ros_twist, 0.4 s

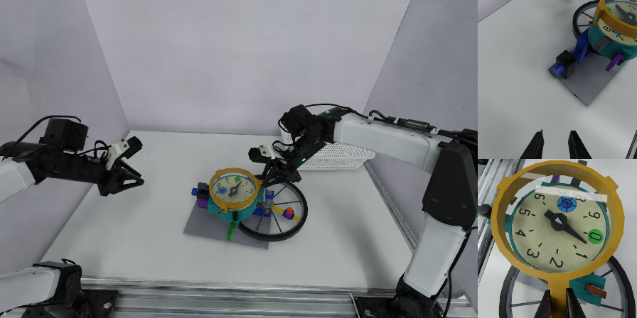R 271 -67 193, -13 64 -76, 98 19 0, 14. L 248 282 213, 44 -60 -67, -81 -58 0, 18. Camera -174 11 666, 75 0 -66, 2 -100 2

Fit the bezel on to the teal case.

right_twist: {linear: {x: 0.001, y: 0.000, z: -0.022}, angular: {x: 0.00, y: 0.00, z: 0.00}}
right_gripper: {position: 0.000}
left_twist: {linear: {x: 0.000, y: 0.000, z: 0.000}, angular: {x: 0.00, y: 0.00, z: 0.00}}
left_gripper: {position: 0.019}
